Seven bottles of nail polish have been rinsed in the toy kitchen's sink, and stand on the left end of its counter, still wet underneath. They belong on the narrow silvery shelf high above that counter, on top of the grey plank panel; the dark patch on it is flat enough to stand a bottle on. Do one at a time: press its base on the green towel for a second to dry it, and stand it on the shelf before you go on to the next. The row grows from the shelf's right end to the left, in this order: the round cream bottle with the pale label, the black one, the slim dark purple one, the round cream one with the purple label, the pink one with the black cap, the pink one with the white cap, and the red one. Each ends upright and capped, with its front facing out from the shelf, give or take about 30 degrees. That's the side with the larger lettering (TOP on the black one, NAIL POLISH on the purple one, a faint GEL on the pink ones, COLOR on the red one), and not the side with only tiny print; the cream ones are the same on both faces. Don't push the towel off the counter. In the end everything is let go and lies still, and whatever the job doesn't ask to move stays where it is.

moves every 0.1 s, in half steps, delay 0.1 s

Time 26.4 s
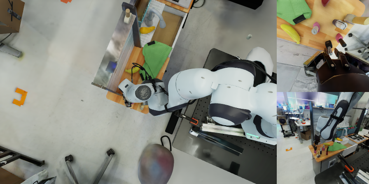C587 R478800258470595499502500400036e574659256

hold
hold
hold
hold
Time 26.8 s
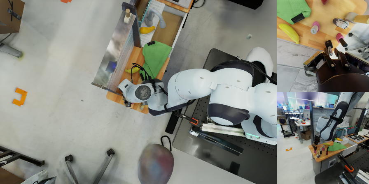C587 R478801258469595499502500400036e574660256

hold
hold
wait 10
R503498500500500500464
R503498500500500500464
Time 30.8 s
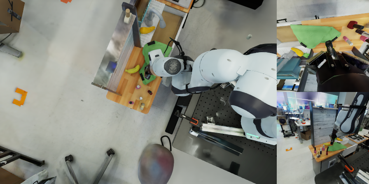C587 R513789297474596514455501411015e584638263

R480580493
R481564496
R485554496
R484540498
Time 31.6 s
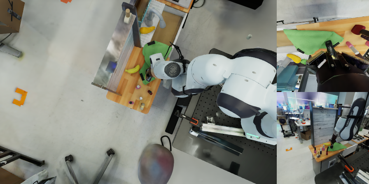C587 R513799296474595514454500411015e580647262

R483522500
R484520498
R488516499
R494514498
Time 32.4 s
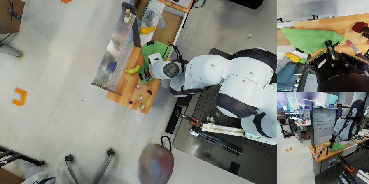C587 R511800296472595514455500411015e580647262

R501514496
R502514497
R504514495
R504514495
R504514495
R508492493
R513470490
R511424496498502499490
R509380502498506499490
R504336511497512498490
R508312516496516495490
R512300517496518492490
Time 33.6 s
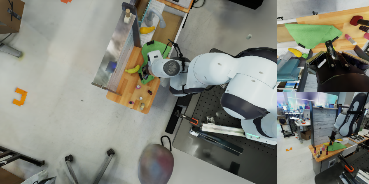C587 R507784300470594516451500413015e584638261

R518300516496518492490
R518306513496518495490
R519312512496516495490
R519316512498516496490
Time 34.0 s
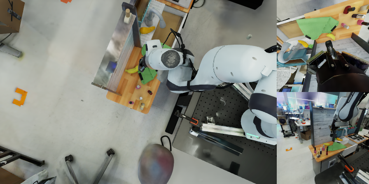C587 R503757306471594519443499418015e595621259

R518318513497516498490
R516320515497516498490
R515322516500516497490
R514322515500514497490
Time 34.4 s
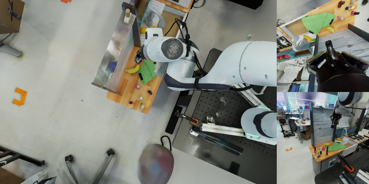C587 R500731310471593522434497425015e605609254

R509322514500514497490
R511320508500508497490
R514322505498504496490
R517326500499500494490
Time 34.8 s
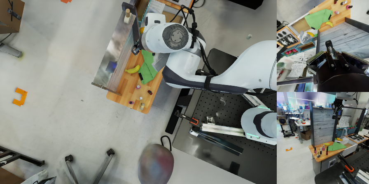C587 R498705313471593524429496430015e613601248

R520332497498496493490
R508354499499494492490
R499374502499492492490
R476418512499492494490
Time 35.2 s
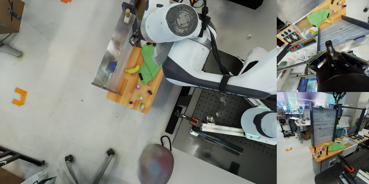C587 R497682314472593525428497431015e617598245

R457454520499492494490
R444486528498492493490
R433506532498492493490
R442518531498492493490
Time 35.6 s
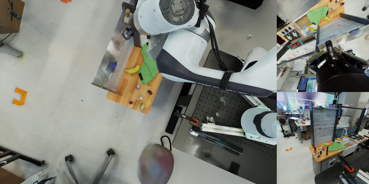C587 R490676317471593524428496431015e614600247

R454520528500494493490
R476522522500494493490
R492520517503494492490
R504514511503494492490
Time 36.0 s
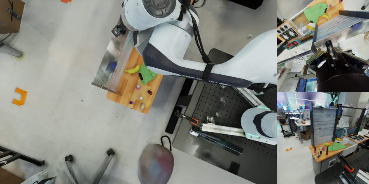C587 R483681320471593522428495431015e608605251

R510508507505494494490
R511504506505494494490
R511502506505494494490
R509504504504494495490
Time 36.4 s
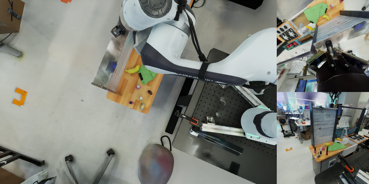C587 R483684320472594522428495430015e607606252

R509506504505494496490
R509504504505494496490
R509504504505494496490
R511504506504494495490
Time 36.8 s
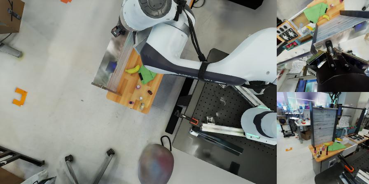C587 R483684321472593522428495430015e606606252

R512504504504494495490
R512504504504494495490
R512504504504494495490
R510504503502496497490
R510504500
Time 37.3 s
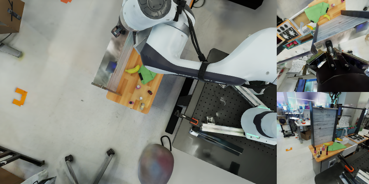C587 R483684321473593523430497429015e606606252

R510504500
R508504499
R508504499
R508504499
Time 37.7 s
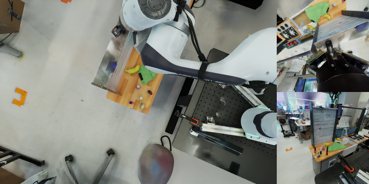C587 R483684321473593524430498429015e606606252

R507504498
R507504498
R507504498
R507504498
R507504498500500497517
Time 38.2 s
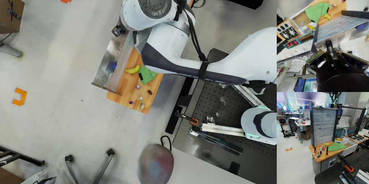C587 R483684322473593523430498428015e607606253

R507504498500500497517
R507504498500500497517
R502496497500500500509
R497488498
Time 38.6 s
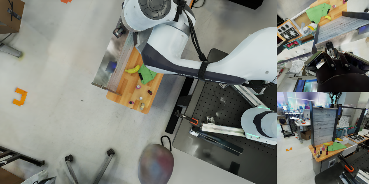C587 R485686321474594523430498428032e607606253

R495486496
R497486498
R497488498
R497490500
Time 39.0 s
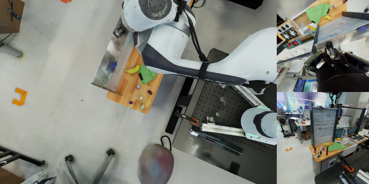C587 R484685321474594523430498428032e607606252

R498496499
hold
R514494485
R527486470
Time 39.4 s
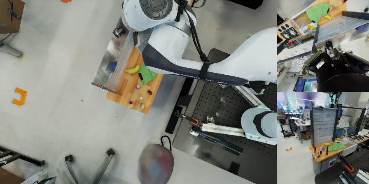C587 R484684321473593524430498428032e608605251

R557482438498494499500
R584482408498486499500
R597512385497474498500
R603544373498466496500
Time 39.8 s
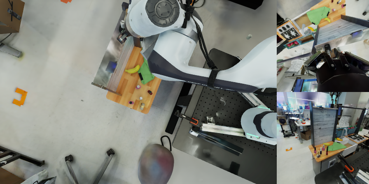C587 R490682311473594522435499424032e613601247

R584592385498462496500
R560630400500462497500
R538652416498462499500
R524660425498462499500
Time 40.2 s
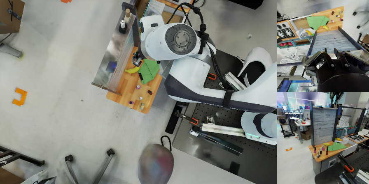C587 R500697295473595516452501412032e619596241

R513660430498464499500
R500660433497464498500
R495660434498462499500
R490660437498462499500
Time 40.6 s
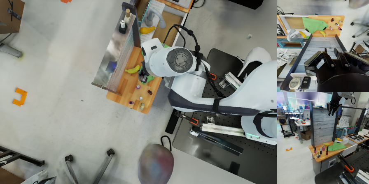C587 R503721283472596510470501405032e614600244

R488662436498462499500
R487662438498462499500
R485662436498462499500
R485664436501462498500
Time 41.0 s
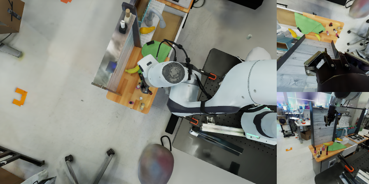C587 R503744272473596503489500401032e604608250

R486666439501462498500
R483666442501462498500
R483656450501464498500
R482648457501468498500
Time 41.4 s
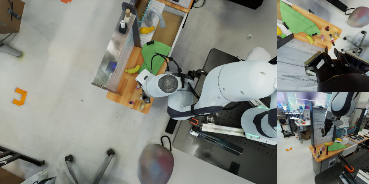C587 R504766260476597497509499400032e593619255

R482626467503474500500
R485610474502478501500
R488584483503482502500
R492564491503486502500
